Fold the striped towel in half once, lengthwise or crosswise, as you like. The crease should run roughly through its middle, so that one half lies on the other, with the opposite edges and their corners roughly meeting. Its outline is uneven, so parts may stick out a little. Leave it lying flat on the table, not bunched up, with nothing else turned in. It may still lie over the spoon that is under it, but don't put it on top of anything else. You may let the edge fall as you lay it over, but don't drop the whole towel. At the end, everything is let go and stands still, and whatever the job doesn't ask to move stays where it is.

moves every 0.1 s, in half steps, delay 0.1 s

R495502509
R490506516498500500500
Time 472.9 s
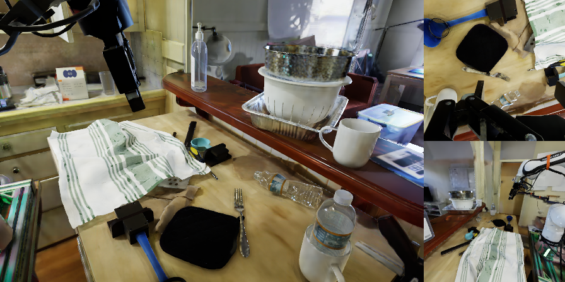C527 R468535355521596520470487594087e335467331

R478514540496498503500
R467520562494498503500
R450528593491496506500
R437534613491496506500
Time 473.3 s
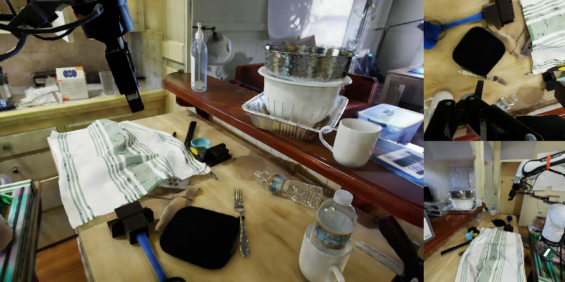C527 R465538362518597517468489594087e335467332

R426538629489496506494
R418540635489496506494
R417542637489496506494
R418542635489498508500
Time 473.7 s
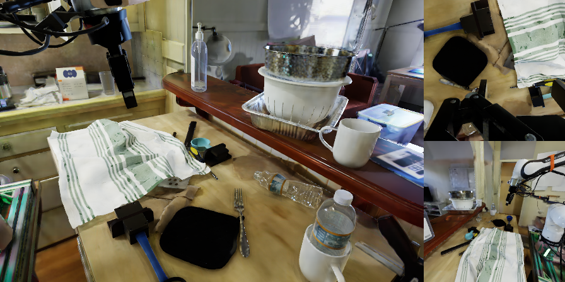C527 R453545385513599510463496593081e334467333

R420542634491498508500
R424544634489498508500
R427546635489498510495
R429548639487498510495
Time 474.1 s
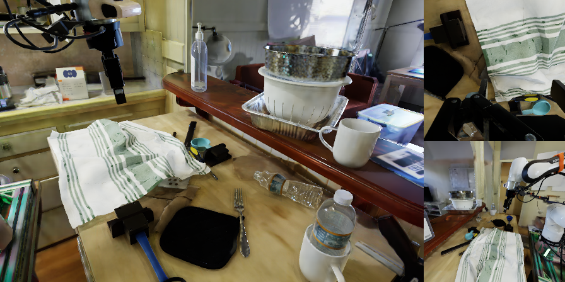C527 R441552404509600503460500592077e338465335

R434548642487496510495
R437544648487496510500
R437542652490496512500
R438544654490498512500
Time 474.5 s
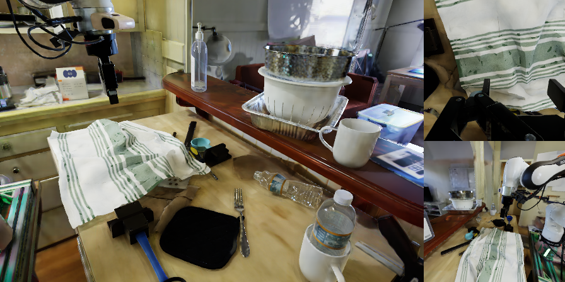C527 R430559423506600496456506590074e346461342

R436544654488498514495
R434546656488498514495
R434546658488496514494
R436546656486496514500
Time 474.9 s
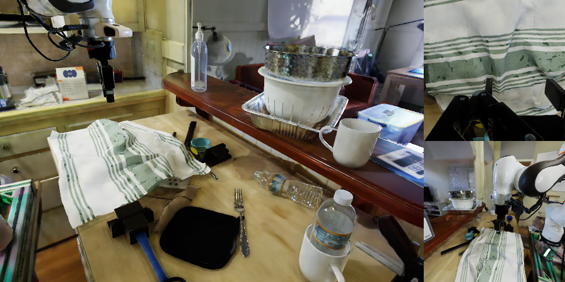C527 R420565441502600492454508588068e357458352

R438546654484496513500
R438546654484496513500
R437546652482496513500
R437546652482496513500
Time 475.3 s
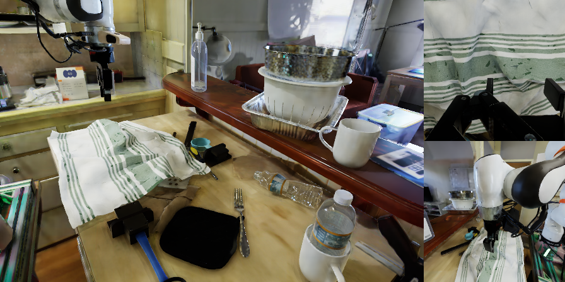C527 R408573464497599485449511585066e376460369

R437546652480498513494
R438546654480498511494
R436548656480498511494
R436548656480498511500
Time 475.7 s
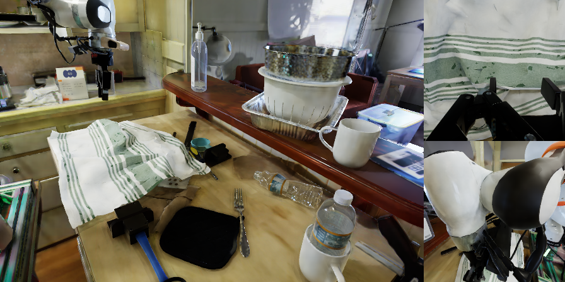C527 R396579485493597477445515582059e390470388

R440550654482498511500
R443550651481498509500
R455544633483498507500
R462538618485500505500
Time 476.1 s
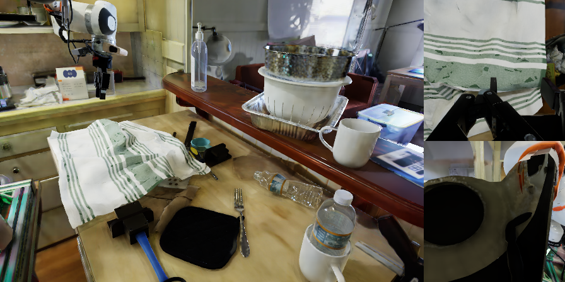C527 R387585502489595471441517579059e395485405

R478528589486502502500
R488516567490502502500
R501506542494504499500
R508498525496504499500
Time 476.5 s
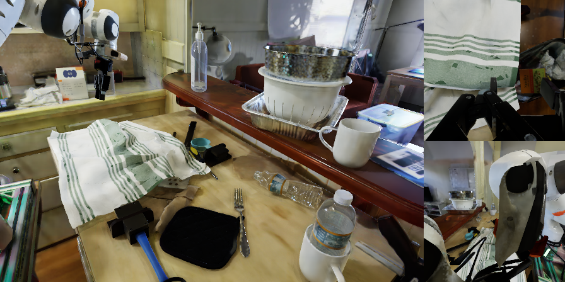C527 R382590513486593467440518578059e393499417

R512494512495504497500
R513492506495502495500
R511492502497502494500
R509494503497502494500
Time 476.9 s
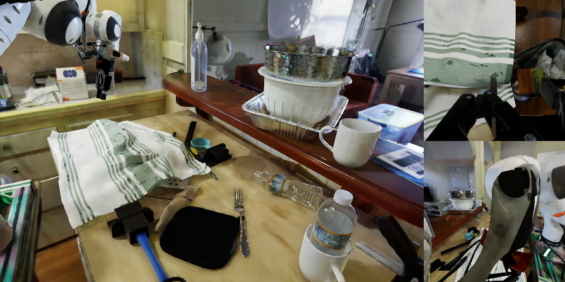C527 R383589514486593466440519578059e393502419

R506496501
R504498499
hold
hold
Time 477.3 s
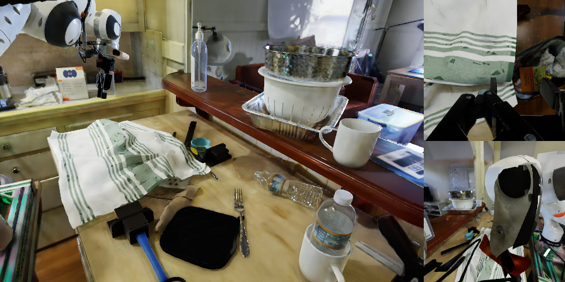C527 R383589514487593466441521578059e392503420

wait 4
R499506496
R499512494
R498530486
R495548481
R494566475
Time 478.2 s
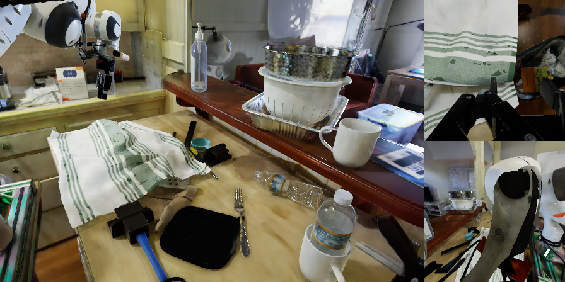C527 R383591513488593465441522578059e392503420

R491576469
R493570469
R495560470
R496550472
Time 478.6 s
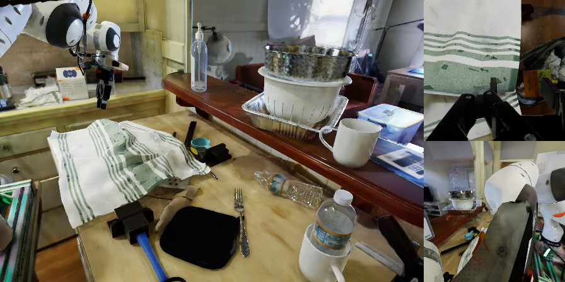C527 R382603510487592464441522578059e393504420

R496542474
R497534478
R499528480
R499516484504500499460
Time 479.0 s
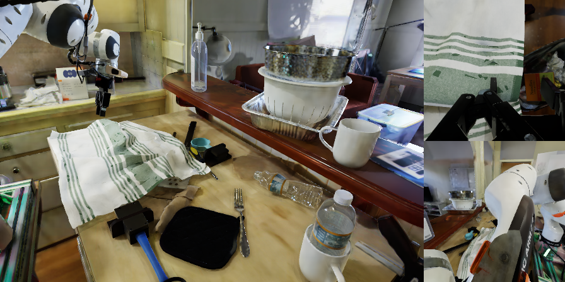C527 R381608508487592464441522578057e394504420

R502508488504500499460
R502500489504500499460
R503498491504500499460
R503498491504500499464
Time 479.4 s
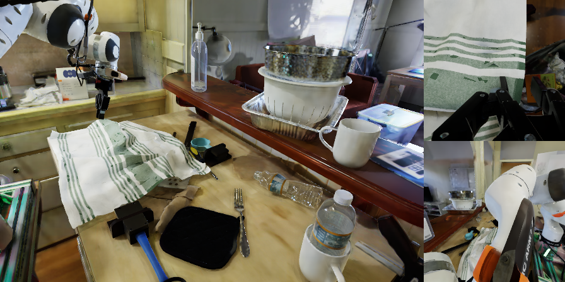C527 R381609507487592464441522578022e394503419

R503498491504500499473
R502498489504500499483
R500498488502500500491
R498498488500500500491
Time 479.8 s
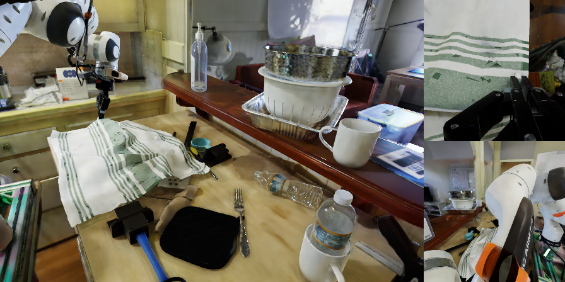C527 R382609507487593466441521578009e395502418

R494498491500500500491
R493500495
R494500499
R496500503
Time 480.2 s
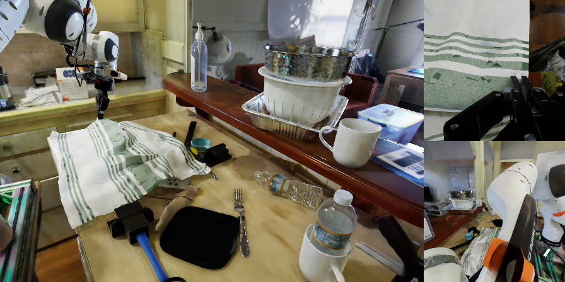C527 R381608506488593466441521578009e395500418

R499500504
R499500504
R499500504
R499502504
R499502504
R499502504
R499502504
R499502504
R499502504
R499502504
R499502504
R499502504
R499502504
R499502504
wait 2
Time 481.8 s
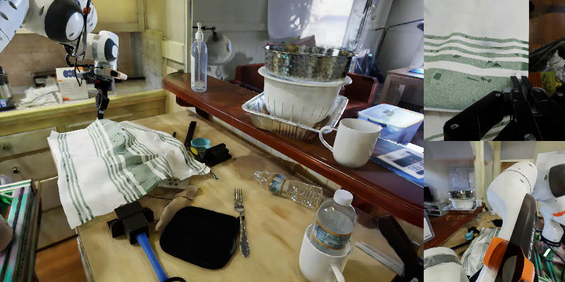C527 R381608506488593466442521578009e395500418

hold
hold
hold
hold
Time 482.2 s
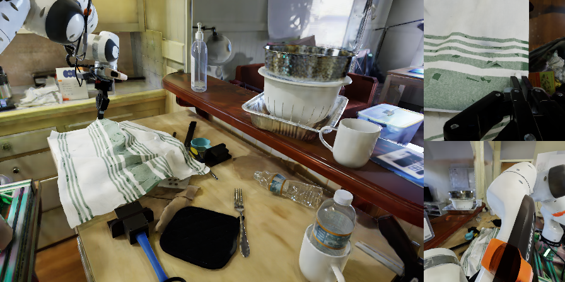C527 R381609507487593466442520579009e395501418

hold
R494494503500500502491
R491490506
R477476520507500507491
R467464532512500510491
R451444548521500517491
R441428562528500520491
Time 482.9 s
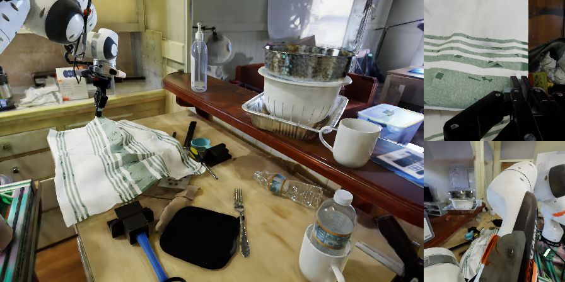C527 R377605511483594471442514580009e395500418

R436410567534500525491
R436398565539500528491
R442394558541498530491
R449396547541498530491
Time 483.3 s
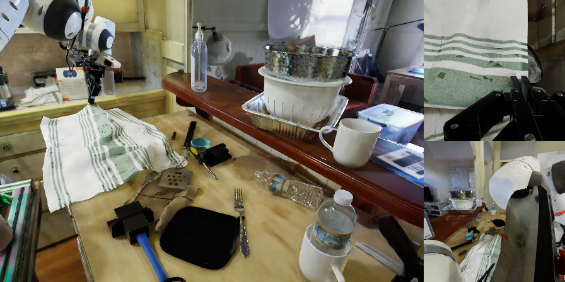C527 R364590526467594491444488582009e395497415

R458402529543498528491
R466408516543498526491
R477412496543498526492
R487416482542498524491
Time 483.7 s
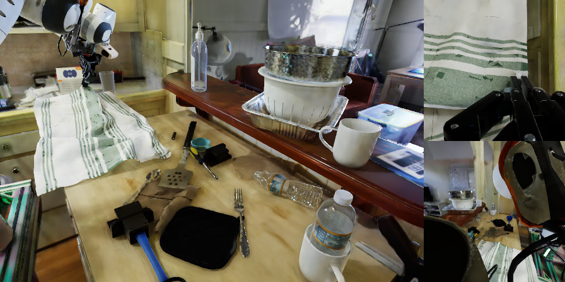C527 R356575534451586512449461577009e400490409

R502422463544498523491
R514428449544498521491
R527436431544498519492
R538444419541496518492
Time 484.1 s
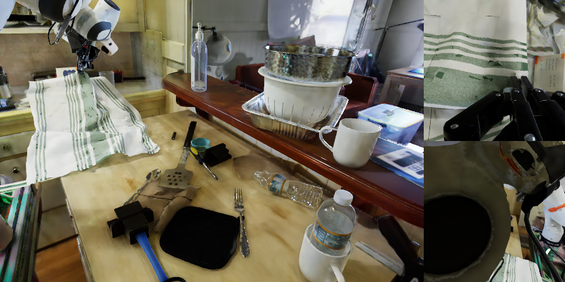C527 R356560532437571530458436565009e407484397

R548454407541496518492
R553460400541494516492
R559466391541492518491
R563470387541490518492
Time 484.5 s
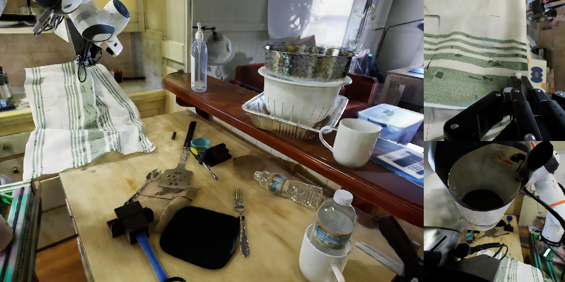C527 R364550521427555541467419549009e418481381

R562474385542490522492
R562476385543488526492
R560480383543486530492
R558480379544486533492
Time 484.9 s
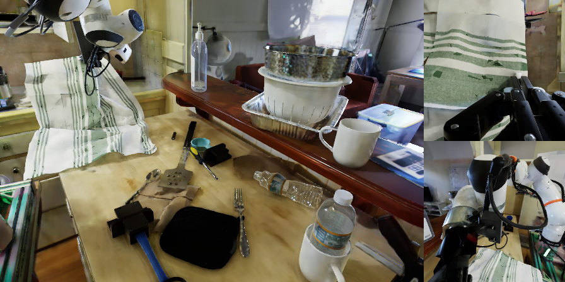C527 R376546506420537547475408531009e429485363

R557484377544488535492
R557486375544490535492
R557496373540492532492
R558502371533496527492
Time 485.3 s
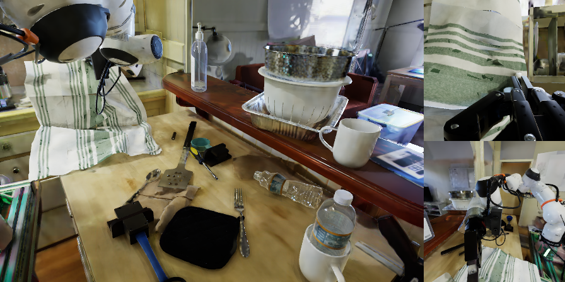C527 R386544492414517549489402514009e439495348

R558516369528496522492
R558532369523496517492
R554550370518496511492
R553562374515496506492
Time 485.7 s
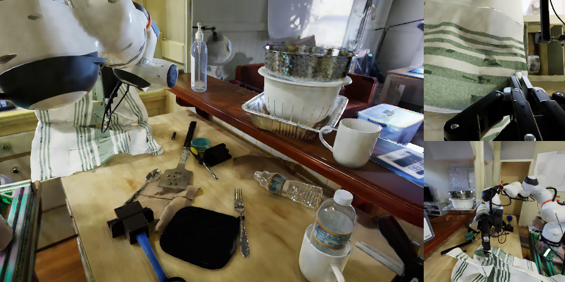C527 R398545475413500550501400502009e442504331

R549572377511496502492
R547578379508496499492
R544584385506496497492
R541586392504496497492
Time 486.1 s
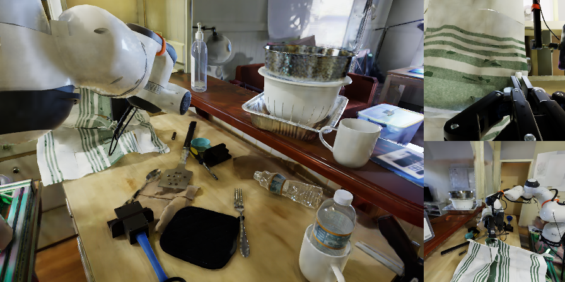C527 R410556457414495551505400498009e440509319

R534580407504494497492
R528572423504494497492
R515556445503494495492
R507542458503494495492
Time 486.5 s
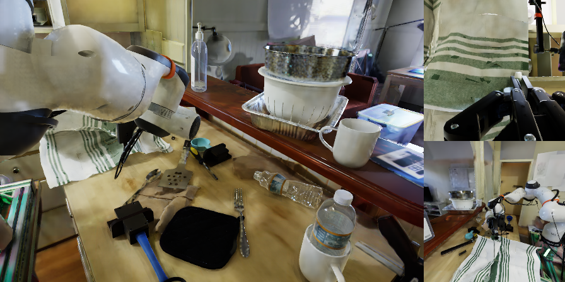C527 R416565448414493551506400497009e439511315

R498528472503494495492
R492518477501494494492
R489516482501494494492
R489514482501494494492
